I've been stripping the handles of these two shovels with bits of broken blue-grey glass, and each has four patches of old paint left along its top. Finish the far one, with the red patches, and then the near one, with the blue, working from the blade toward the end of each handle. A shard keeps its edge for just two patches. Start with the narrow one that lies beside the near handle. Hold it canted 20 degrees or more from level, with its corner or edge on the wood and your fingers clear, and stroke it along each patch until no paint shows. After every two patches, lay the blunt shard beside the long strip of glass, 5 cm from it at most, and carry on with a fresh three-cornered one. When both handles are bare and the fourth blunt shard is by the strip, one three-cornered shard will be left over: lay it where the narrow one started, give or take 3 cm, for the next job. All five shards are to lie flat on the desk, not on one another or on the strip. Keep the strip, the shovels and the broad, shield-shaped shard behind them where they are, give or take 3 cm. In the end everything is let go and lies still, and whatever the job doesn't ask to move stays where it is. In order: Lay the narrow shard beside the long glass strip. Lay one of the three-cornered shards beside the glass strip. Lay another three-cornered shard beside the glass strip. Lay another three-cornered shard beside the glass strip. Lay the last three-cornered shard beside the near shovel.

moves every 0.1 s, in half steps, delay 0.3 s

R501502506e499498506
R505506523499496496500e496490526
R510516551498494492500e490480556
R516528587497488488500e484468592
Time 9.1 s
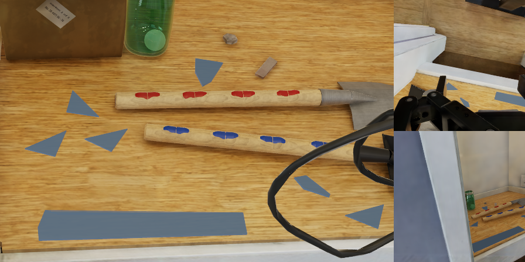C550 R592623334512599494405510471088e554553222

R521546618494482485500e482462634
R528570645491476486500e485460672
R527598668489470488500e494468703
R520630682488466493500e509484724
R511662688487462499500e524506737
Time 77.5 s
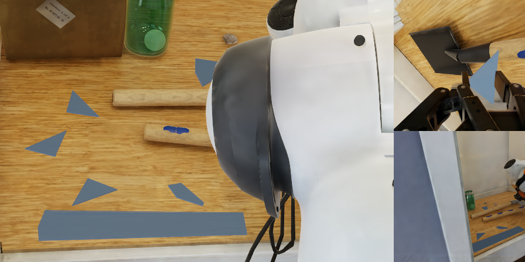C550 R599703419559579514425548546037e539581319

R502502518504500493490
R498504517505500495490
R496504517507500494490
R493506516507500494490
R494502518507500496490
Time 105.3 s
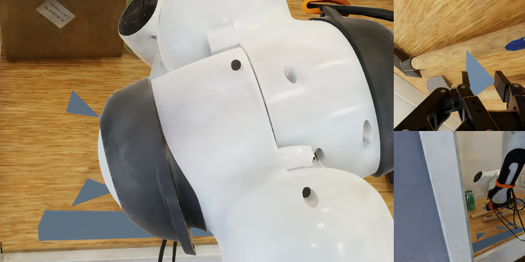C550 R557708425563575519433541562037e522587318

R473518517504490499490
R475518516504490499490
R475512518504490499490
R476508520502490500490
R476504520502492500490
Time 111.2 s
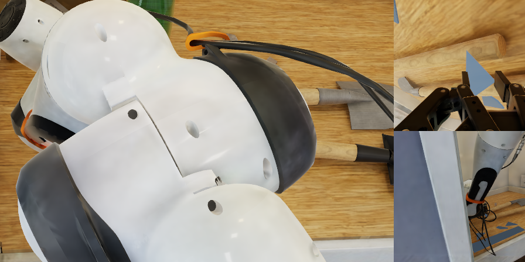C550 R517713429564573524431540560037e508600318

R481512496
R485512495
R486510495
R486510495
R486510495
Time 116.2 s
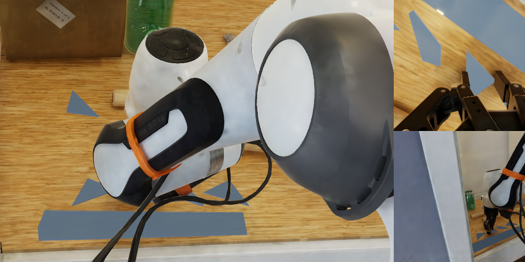C550 R507723394494600506422499438037e546576316

R496496501
R494496501
R496498501
R496500501
hold
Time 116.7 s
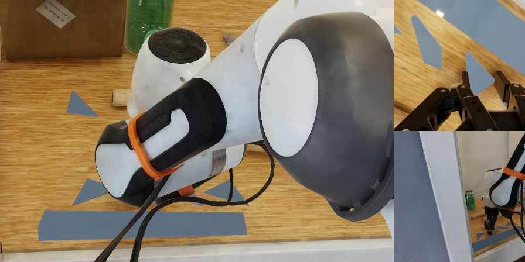C550 R507722393494600506422499438037e546576316

hold
hold
R500502500500500498515
R502500501500500498515
R502500501500500498515
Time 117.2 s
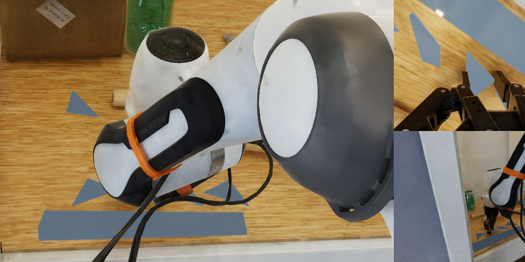C550 R507722393494600506422499438037e546576316

R502500501500500498509
R503500503
R503500503
R503500503
hold
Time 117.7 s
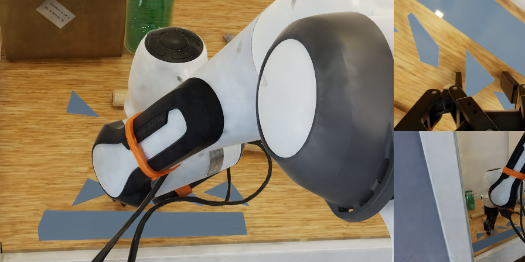C550 R506722393494600506422499438052e546576316

hold
hold
hold
R500482500
R500464500
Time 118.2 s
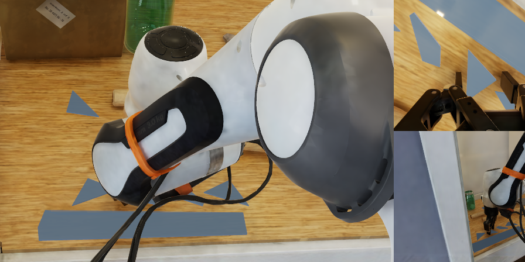C550 R507722393495600506422500438052e546575316

R485454524502500501500
R467450545
R459458546501498506500
R450476559501498506507
R446492566502496508507
R443504571502496508505
R438516578502496510500
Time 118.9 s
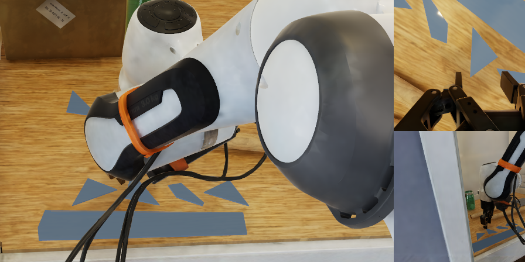C550 R504714399496600508422502438053e545574314

R436524585502494510500
R438526584502494510500
R436530589500494510500
R435532591500494510500
R438532588502496510500
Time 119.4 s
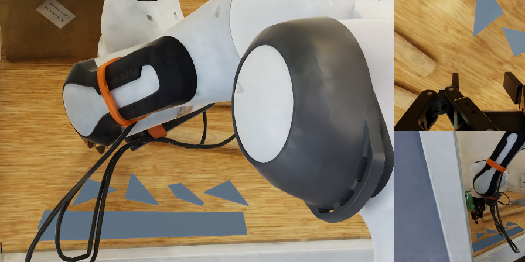C550 R495711411494599511423503436059e542579318

R440536588502496510500
R445540581502496508500
R451540573500496508500
R460538565500496508500
R471534550500496508500
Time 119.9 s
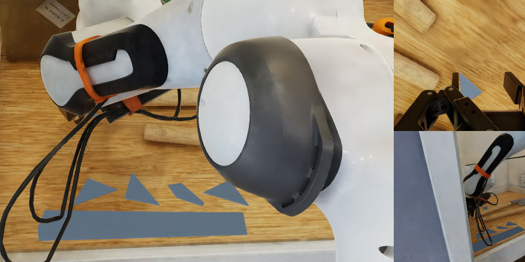C550 R486712425491599514424502435059e538590325

R477534542500498508500
R481536535499498506500
R484534528499498506500
R484534526499498506500
R487534524499498506500
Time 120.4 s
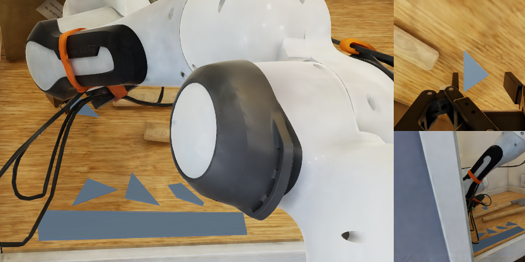C550 R480715434490598515425502434059e535600329

R489532523499498506500
R489532523499498506500
R492530518
R493526514
R496524511
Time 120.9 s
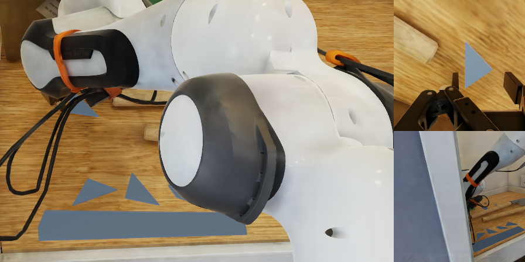C550 R478718437489598515425502434059e533605330

R498520509
R499520506
R501518506
R501518504
R501512504
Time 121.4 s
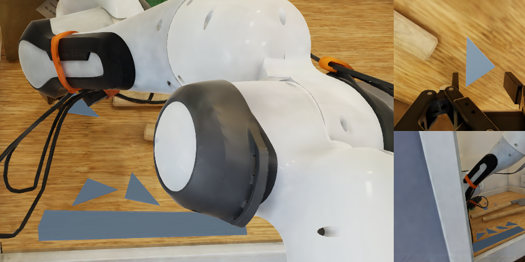C550 R477719438489598515425502433059e532608331

R501506504
hold
hold
hold
hold
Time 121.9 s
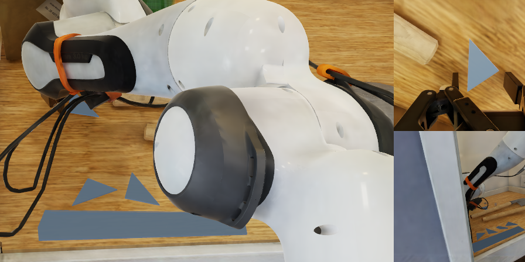C550 R477722439487598514426500433059e533610331

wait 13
R501504498
R501508498
R502512500
R500516500
R501518504
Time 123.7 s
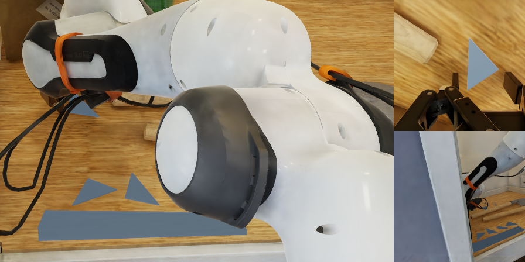C550 R476722439486598514426499433059e533611331

R501520506
R502520508
R500522508
R500524510
R500500500500500500500
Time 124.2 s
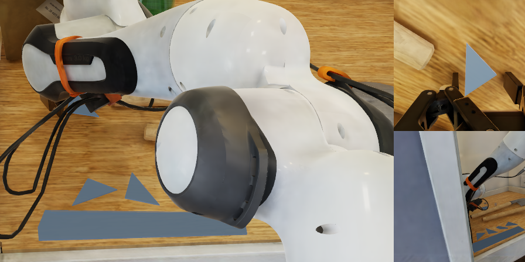C550 R476723438487598513426499433059e533611332

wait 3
R500500500500500500460
R500500500500500500460
R500502500500500500460
R500504498500500500460
R499506496498500500463
R499506496498500500463
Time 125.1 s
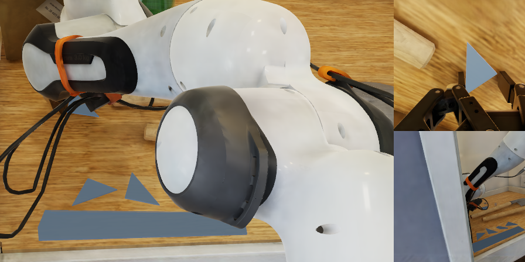C550 R476723438486598514426499433042e533611331

R499506496498500500463
R499506496
R499506496
R499506496
R499506496
R499494496
R499480496
R525450486498494499490
R550418478500488498490
R576410472500482498490
R592414464500480498490
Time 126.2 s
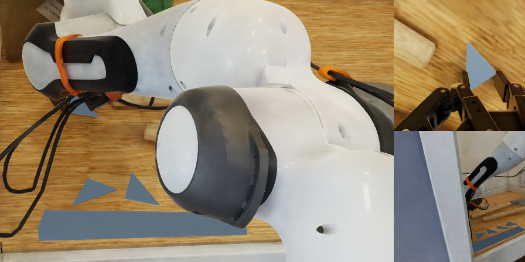C550 R476723438486598513426499433037e533610331

R599428456500478498490
R575448460500482498490
R571458459500482500490
R569462461502480500490
R576462464502478501490
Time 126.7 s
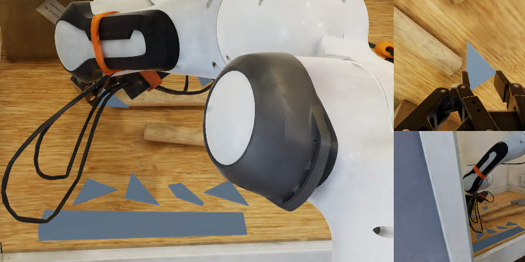C550 R490713434487599511433499425037e542598329

R564462473504484501490
R566464476506482501490
R570464475506482501490
R576466474507478503490
R561468482509482502490
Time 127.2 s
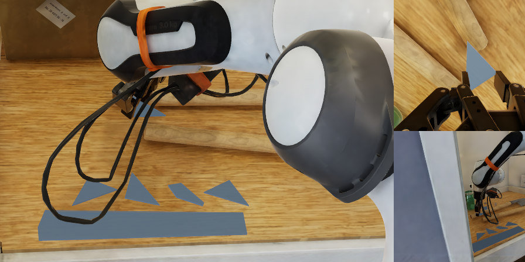C550 R505710427487599506442498418037e551590325

R566468483509482502490
R569470480509482502490
R577470478509480502490
R562472485509484502490
R567474487509482502490
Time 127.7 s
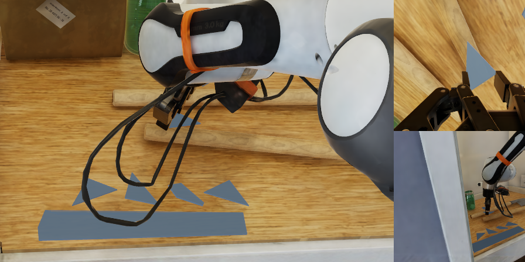C550 R517708422486599504451497413037e559585322

R568474484509480502490
R576476482509478502490
R563476489509484502490
R567478488509484502490
R569480488510482500490
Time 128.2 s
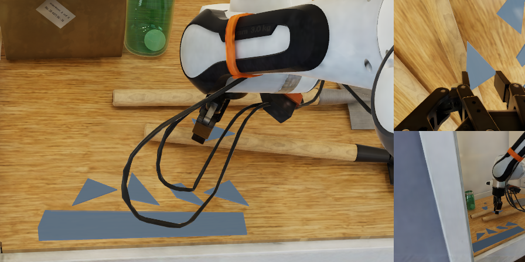C550 R533708416486599502464496407037e567581317

R576480484510480500490
R564480491510484500490
R568482492510482500490
R570486492510480500490
R579490488510478500490
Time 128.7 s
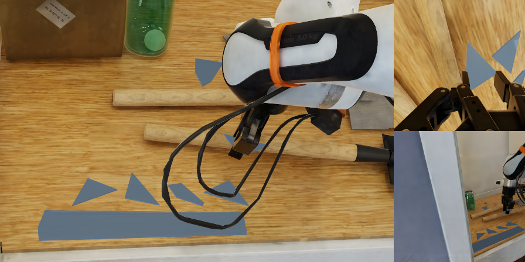C550 R547709410485599500475496403037e574579313

R567488495508484500490
R568494494508484500490
R570498494508482500490
R572504493508480500490
R563504498508482498490
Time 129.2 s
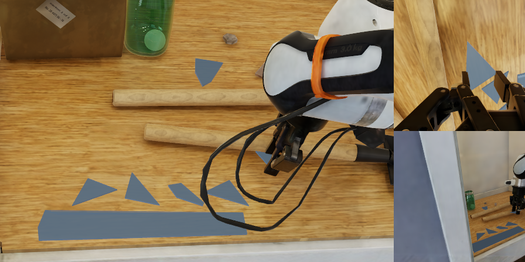C550 R561711405484599498486496401037e580578310

R552514504508486498490
R540520511508488498490
R530524516508490498490
R527522520510492498490
R526518525510494498490
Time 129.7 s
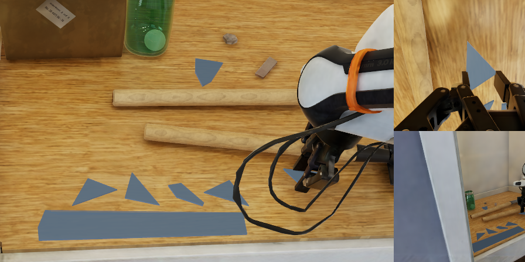C550 R572714399483599497495496400037e586579307

R527514529512494497490
R526508531511496495490
R522508534511498495490
R518510535511498495490
R516512535511498495490
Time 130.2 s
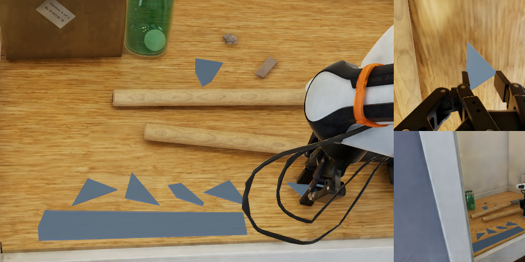C550 R575719397482598495499495400037e588581308

R515510538509498496490
R515506538509498496490
R515500540511498495490
R515496540511498495490
R515496540511500495490
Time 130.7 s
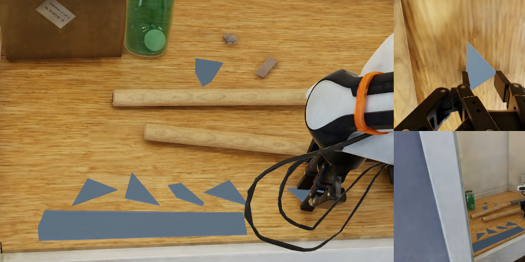C550 R575722396482598495500495400037e589582308

R515496540511500495490
R514498532507500496490
R509498522
R503500514
R499500506
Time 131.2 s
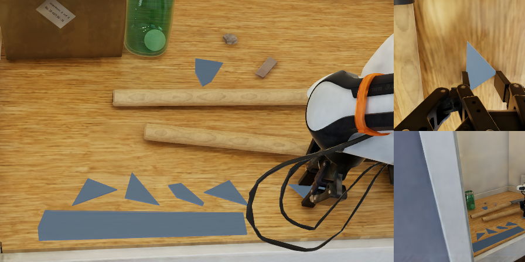C550 R576722398483598498500498400037e589583308

hold
hold
hold
hold
hold
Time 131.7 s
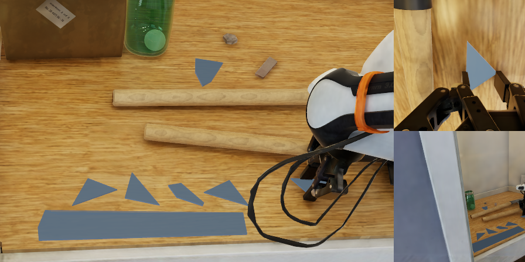C550 R577722401484599500501500400037e589584309

R500498498500502500515
R500498498500502500515
R500498498500500500515
R500498498500500500509
hold
hold
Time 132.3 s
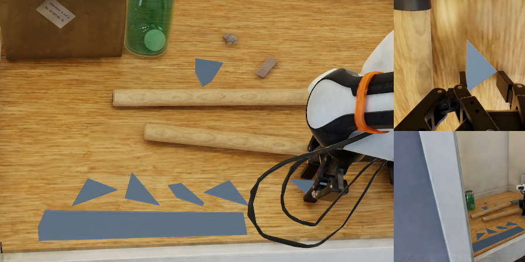C550 R577722401484599499500500400043e589584309

R500482498
R500468498
R500430490
R499396480
R500368455
R502356430
R503354415494498501500
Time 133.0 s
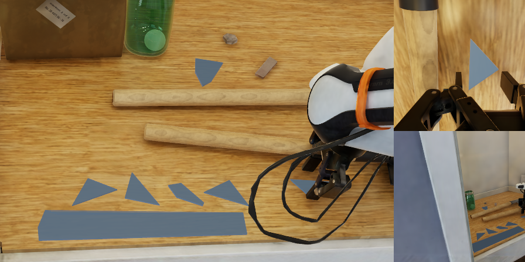C550 R578719403484599501500501400052e589582308

R502356411494496501500
R499398426494494499500
R497440441494494499500
R492474457494494501500
R488492468495494505500
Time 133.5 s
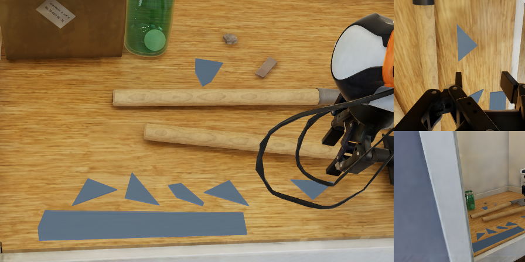C550 R579695397484599502498502400052e584568296

R490496476497494507500
R494494481497494507500
R496492484497496505500
R498490490
R497492495
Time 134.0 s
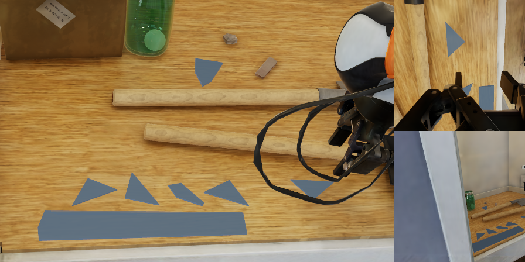C550 R579690393486599501498501400052e580563291

R498494499
hold
hold
hold
hold
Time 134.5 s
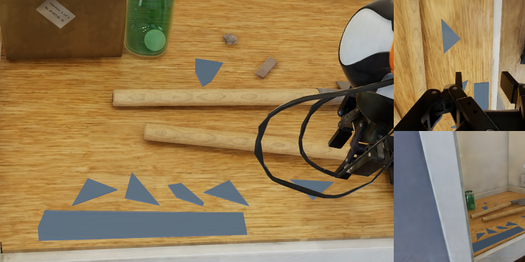C550 R578689391483599499500499400052e580562290

hold
hold
hold
hold
hold
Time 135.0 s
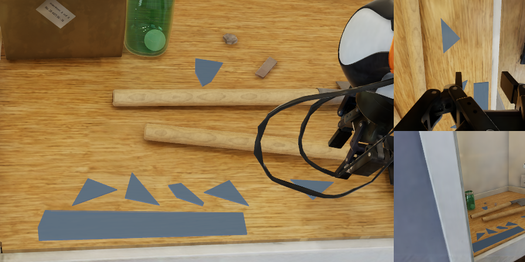C550 R578689391484599499500499400052e580562290

hold
hold
hold
hold
hold
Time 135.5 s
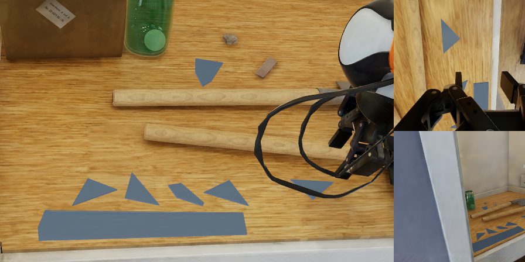C550 R578689391484599499500499400052e580562290

hold
hold
hold
hold
hold
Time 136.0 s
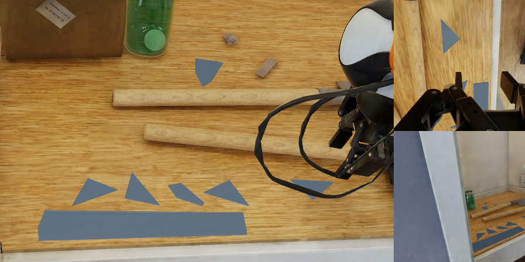C550 R578689391484599499500499400052e580562290

done
